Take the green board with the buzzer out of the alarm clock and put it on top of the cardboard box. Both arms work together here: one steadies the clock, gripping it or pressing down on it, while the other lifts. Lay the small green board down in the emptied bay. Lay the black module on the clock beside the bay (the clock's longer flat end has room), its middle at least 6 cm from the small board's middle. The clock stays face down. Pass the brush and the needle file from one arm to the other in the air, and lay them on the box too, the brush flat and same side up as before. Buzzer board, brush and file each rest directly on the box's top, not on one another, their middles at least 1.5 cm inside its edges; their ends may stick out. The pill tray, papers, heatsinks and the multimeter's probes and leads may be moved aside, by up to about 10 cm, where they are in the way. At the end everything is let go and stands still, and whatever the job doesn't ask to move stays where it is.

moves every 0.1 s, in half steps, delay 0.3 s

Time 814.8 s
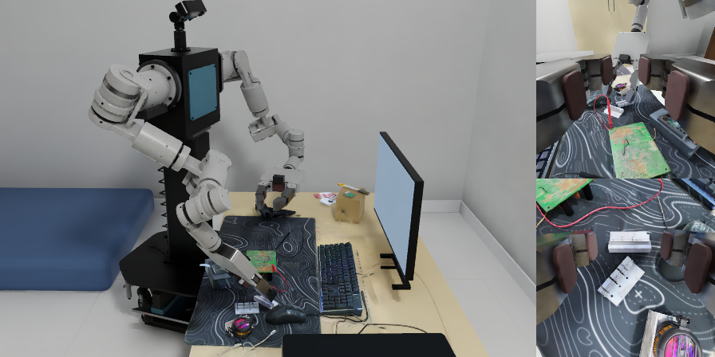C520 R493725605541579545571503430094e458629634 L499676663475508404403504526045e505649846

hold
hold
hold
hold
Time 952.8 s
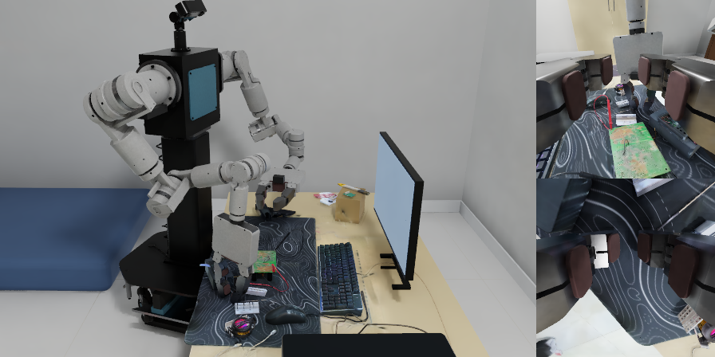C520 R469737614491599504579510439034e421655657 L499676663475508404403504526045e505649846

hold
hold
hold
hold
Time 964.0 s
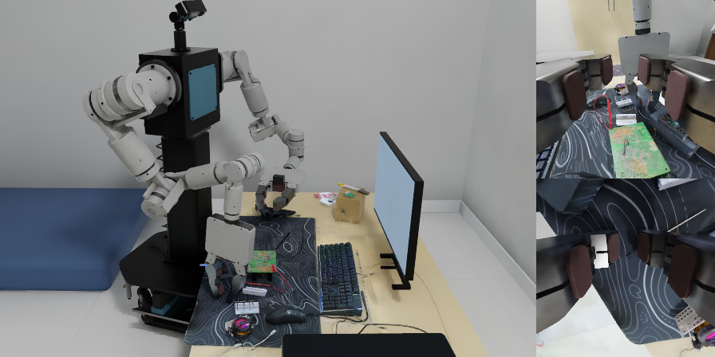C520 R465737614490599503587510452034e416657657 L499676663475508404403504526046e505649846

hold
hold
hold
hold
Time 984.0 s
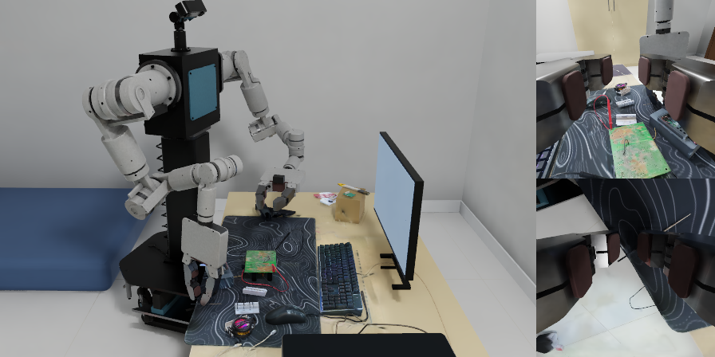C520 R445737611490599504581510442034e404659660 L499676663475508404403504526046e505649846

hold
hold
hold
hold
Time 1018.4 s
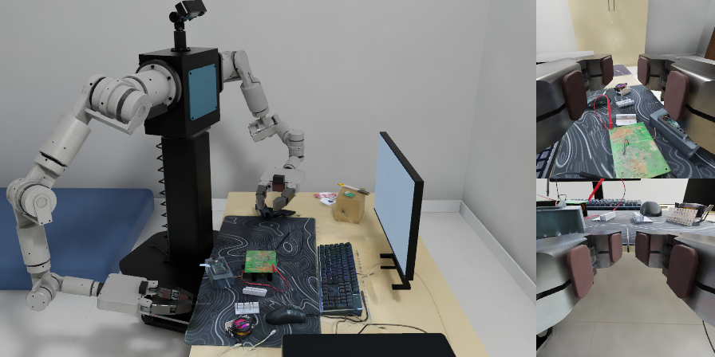C520 R437738607598518503503504400028e326637591 L499676663475508404403504526045e505649846

hold
hold
hold
hold
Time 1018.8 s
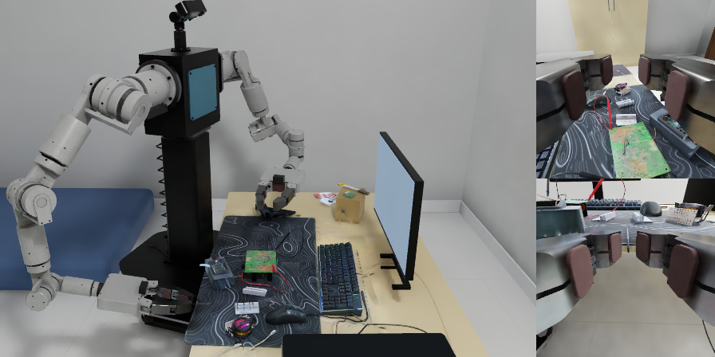C520 R437738607598518503503504400027e326637591 L499676663475508404403504526046e505649846

hold
hold
hold
hold
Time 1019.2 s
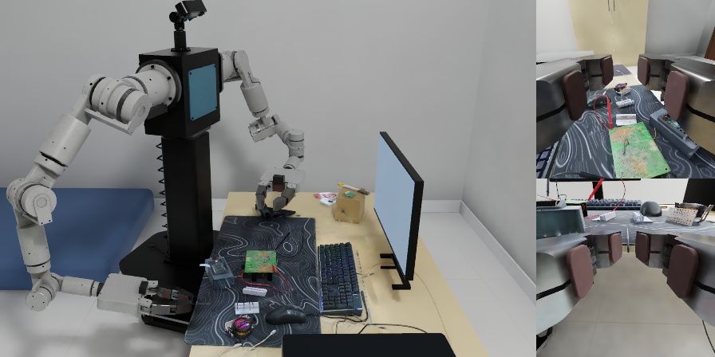C520 R437738607598518503503504400028e326637591 L499676663475508404403504526045e505649846

hold
hold
hold
hold
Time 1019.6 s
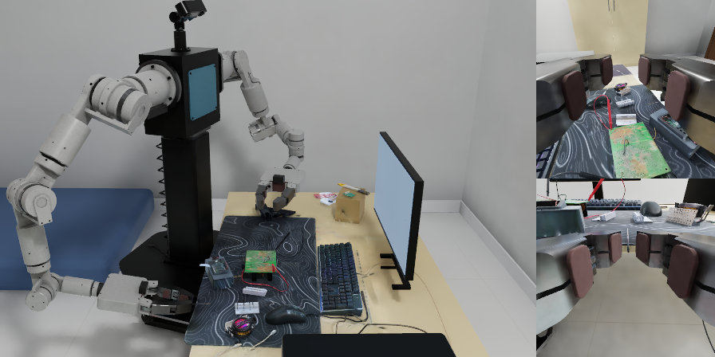C520 R437738607598518503503504400027e326637591 L499676663475508404403504526046e505649846

hold
hold
hold
hold
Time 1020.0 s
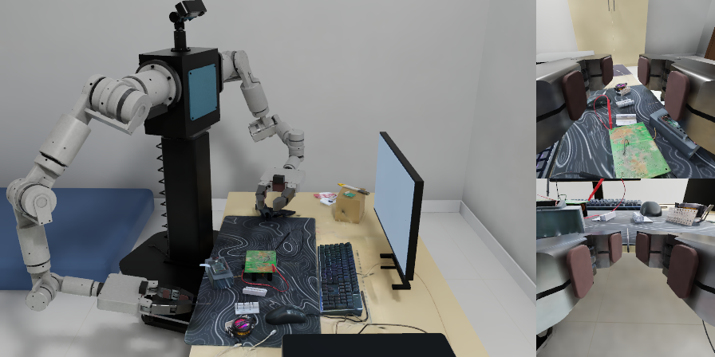C520 R437738607598518503503504400028e326637591 L499676663475508404403504526045e505649846

hold
hold
hold
hold
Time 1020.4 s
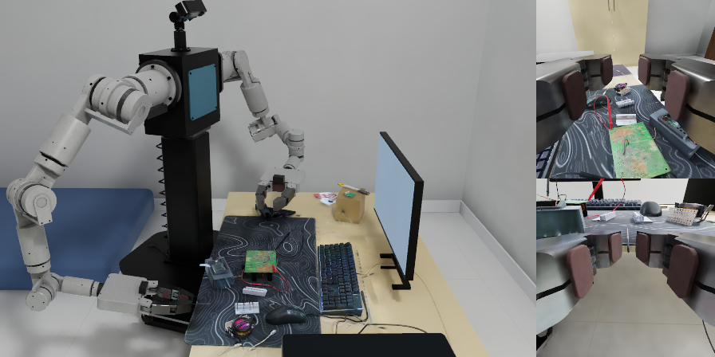C520 R437738607598518503503504400027e326637591 L499676663475508404403504526046e505649846

hold
hold
hold
hold
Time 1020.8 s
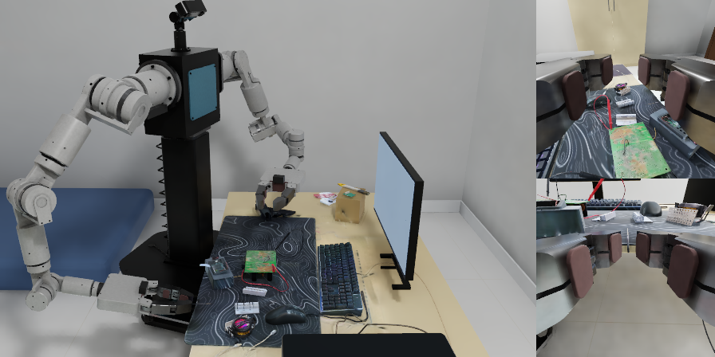C520 R437738607598518503503504400028e326637591 L499676663475508404403504526045e505649846

hold
hold
hold
hold
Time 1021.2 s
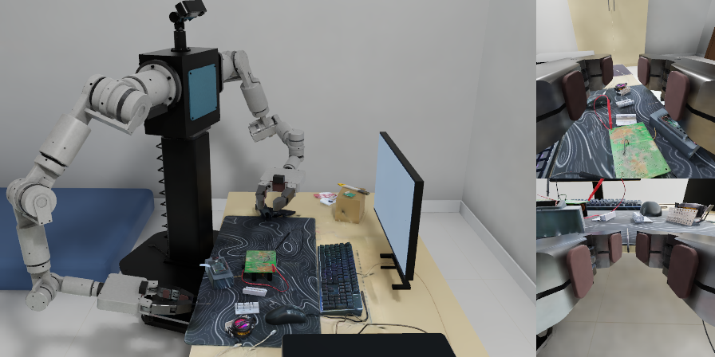C520 R437738607598518503503504400028e326637591 L499676663475508404403504526046e505649846

hold
hold
hold
hold
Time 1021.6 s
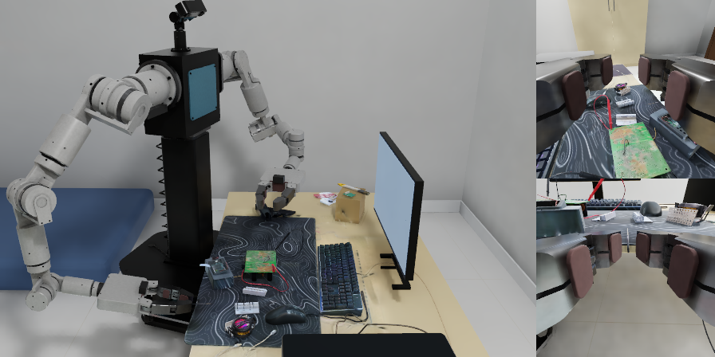C520 R437738607598518503503504400028e326637591 L499676663475508404403504526045e505649846

hold
hold
hold
hold
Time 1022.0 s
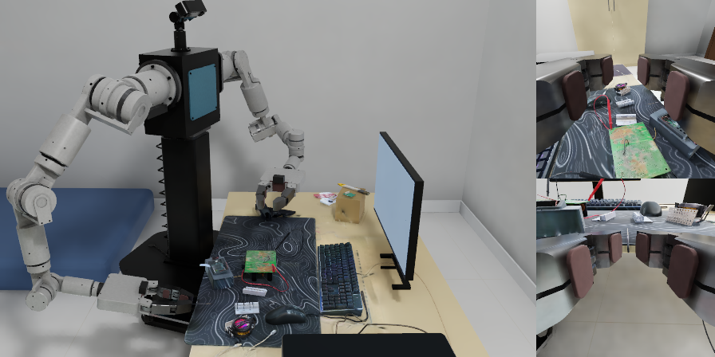C520 R437738607598518503503504400028e326637591 L499676663475508404403504526045e505649846

hold
R504500501
R507500502
R507500502500500500496
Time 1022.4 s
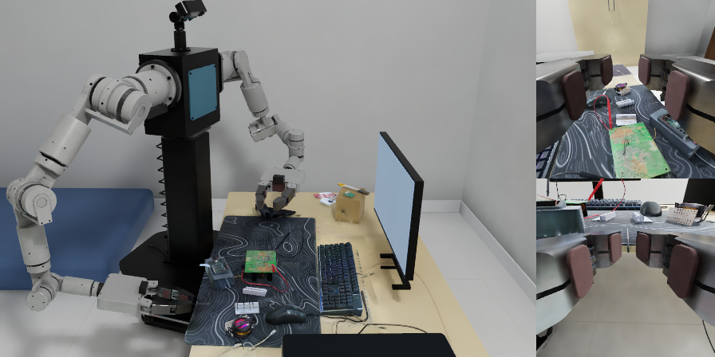C520 R437738607598518503503504400029e326637591 L499676663475508404403504526046e505649846

R508500499500500500494
R506498500
hold
R500500500500500500494
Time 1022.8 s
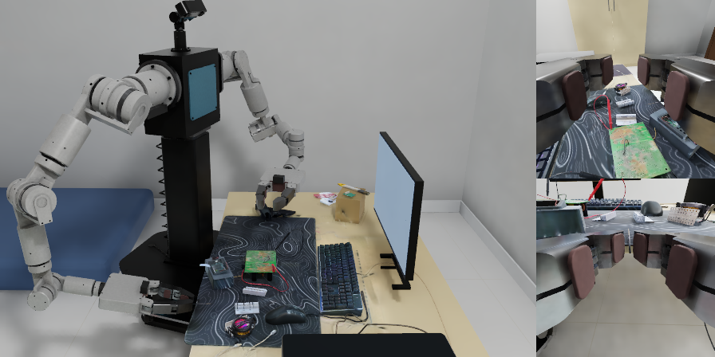C520 R438739608598518503503504400022e326638591 L499676663475508404403504526045e505649846

R499500498500500500495
hold
hold
hold
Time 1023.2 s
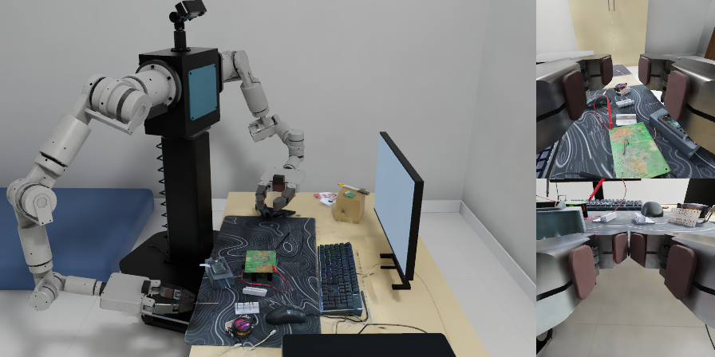C520 R439738608598518503503504400018e326638590 L499676663475508404403504526046e505649846

hold
hold
hold
hold
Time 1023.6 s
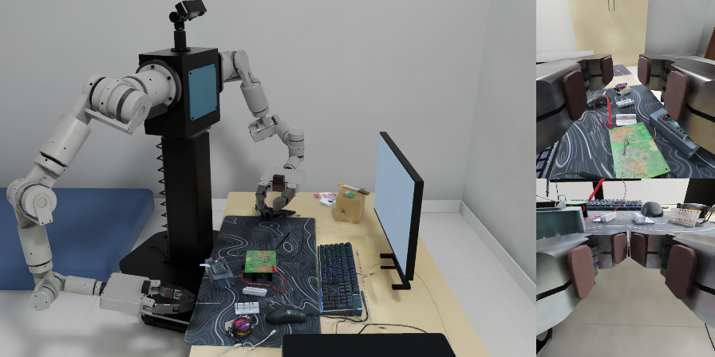C520 R439738608598518503503504400017e326638590 L499676663475508404403504526045e505649846

hold
hold
hold
hold
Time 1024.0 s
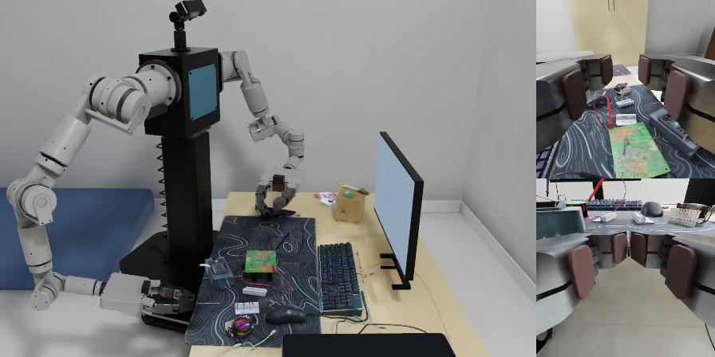C520 R439738608598518503503504400017e326638590 L499676663475508404403504526046e505649846

hold
hold
hold
hold
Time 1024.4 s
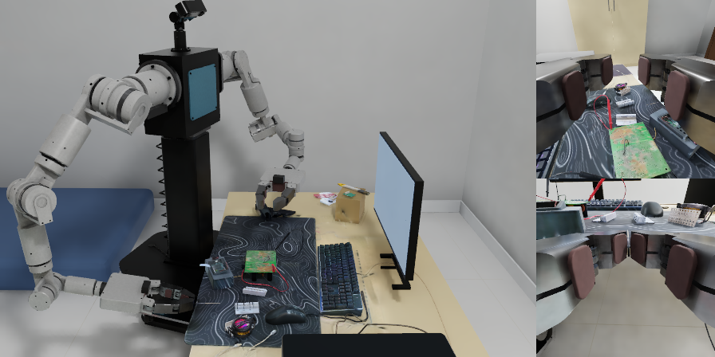C520 R439738608598518503503504400017e326638590 L499676663475508404403504526045e505649846

hold
hold
hold
hold
